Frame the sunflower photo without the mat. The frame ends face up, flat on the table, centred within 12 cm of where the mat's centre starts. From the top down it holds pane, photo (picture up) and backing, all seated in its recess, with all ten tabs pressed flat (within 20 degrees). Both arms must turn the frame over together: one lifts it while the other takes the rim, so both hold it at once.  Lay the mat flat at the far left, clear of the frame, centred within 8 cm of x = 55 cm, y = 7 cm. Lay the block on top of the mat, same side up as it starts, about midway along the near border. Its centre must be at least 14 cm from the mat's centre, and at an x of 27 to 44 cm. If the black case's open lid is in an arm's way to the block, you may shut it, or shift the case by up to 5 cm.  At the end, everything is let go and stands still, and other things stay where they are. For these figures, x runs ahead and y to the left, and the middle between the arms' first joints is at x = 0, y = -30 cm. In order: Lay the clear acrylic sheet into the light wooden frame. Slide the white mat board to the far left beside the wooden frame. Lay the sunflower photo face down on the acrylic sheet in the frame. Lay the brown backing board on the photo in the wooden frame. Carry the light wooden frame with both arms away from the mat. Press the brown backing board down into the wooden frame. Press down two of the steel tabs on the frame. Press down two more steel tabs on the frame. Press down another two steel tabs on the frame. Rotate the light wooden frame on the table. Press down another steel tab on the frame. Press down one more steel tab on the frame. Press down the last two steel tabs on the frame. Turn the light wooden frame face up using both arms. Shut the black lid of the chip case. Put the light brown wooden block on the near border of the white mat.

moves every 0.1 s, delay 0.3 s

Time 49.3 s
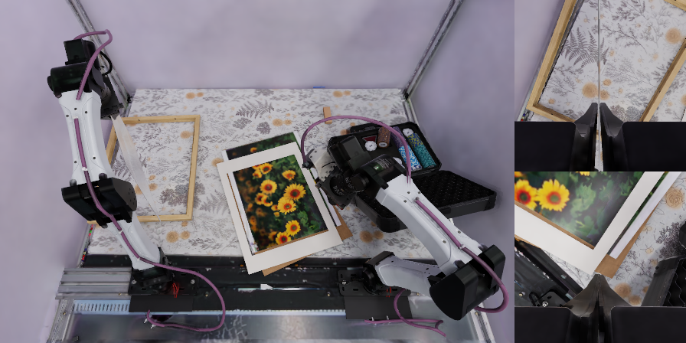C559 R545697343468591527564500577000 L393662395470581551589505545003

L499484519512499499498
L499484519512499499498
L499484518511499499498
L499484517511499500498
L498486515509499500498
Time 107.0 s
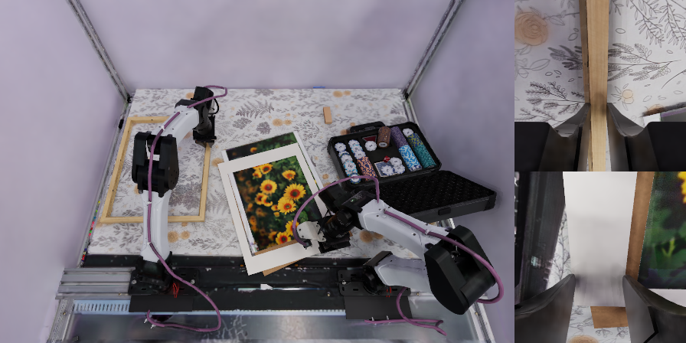C559 R549733325467594489469500595048 L449733418500593536600500501015

R501502500 L500504500
R501502500 L500504500
R501502500 L500504500
R501502500 L500504499
R501502500 L500504500
R501502500 L500494500500500497490
R501502500 L499484500500500494490
R501499500 L491472499500500490490
R501495501 L483460499500500486490
R501495501 L481456499500501487490
R500491501 L482451499501501487490
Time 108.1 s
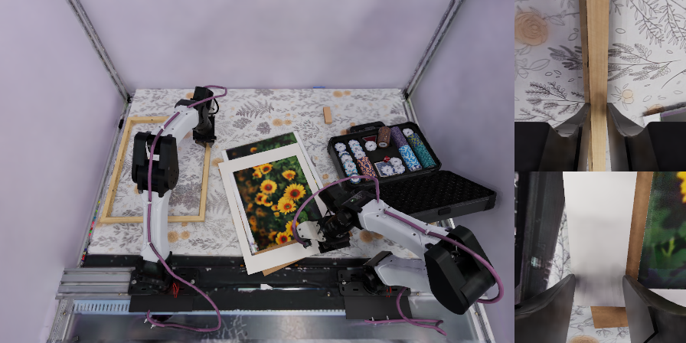C559 R549733325467594489469500595048 L448733418502593536600498501016

R499488502 L489448498502502488490
R499484503 L495447496502503488490
R499481503 L496445495503503488490
R490483508501501501500 L500450495503503490490
R481486512501502503500 L502455496504502493490
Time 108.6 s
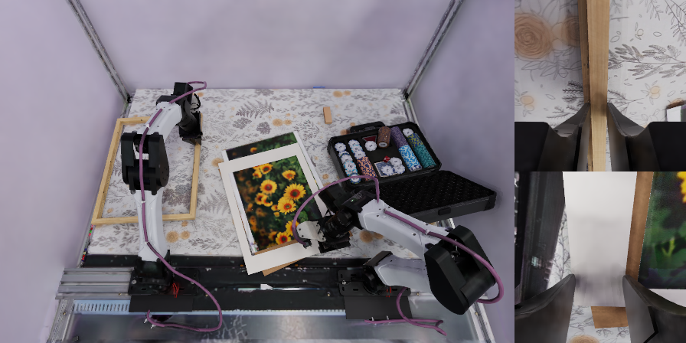C559 R549733325467594489469501595048 L439729419511594533599488503016

R473488517501503504500 L505460497504502495490
R468490521501503505500 L507462497504502496490
R460490525502504507500 L507462497504502496490
R453489527502505509500 L507462497504502496490
R453489527502505509500 L507464498504502496490
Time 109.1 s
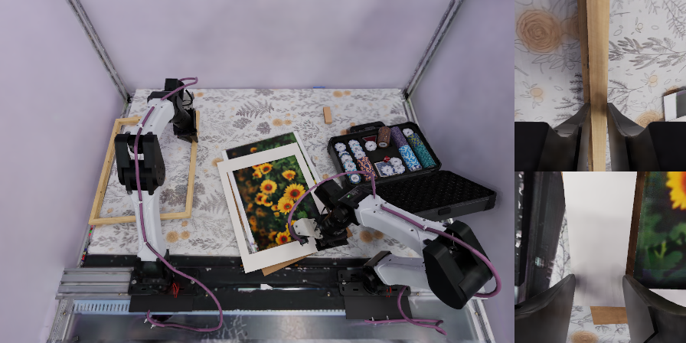C559 R545731326468594486471504596048 L437726419515593532598483503016

R450488529502505510500 L504470500505501497490
R448488530502505510500 L502481502504500499490
R450488529503505510500 L500494504
R448487529503505511500 L499504504
R447487530503505511500 L497507504
